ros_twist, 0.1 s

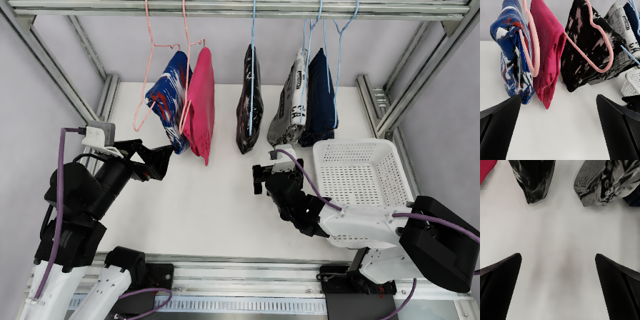R 283 -77 116, 92 16 -36, 17 -98 1, 86. L 234 221 331, 93 -36 -3, -34 -91 25, 86. Camera -116 12 859, 51 1 -86, 1 -100 -1

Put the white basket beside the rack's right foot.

finished: true
